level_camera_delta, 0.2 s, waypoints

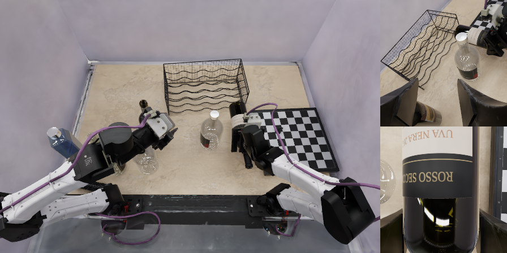R 220 884 414, -7 66 75, 100 2 7, 73. L -64 607 349, 70 18 69, 62 32 -71, 52. Camera 949, 0 88 48, 100 0 0

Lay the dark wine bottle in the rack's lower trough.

R496501524511501500459 L469545498472499515505
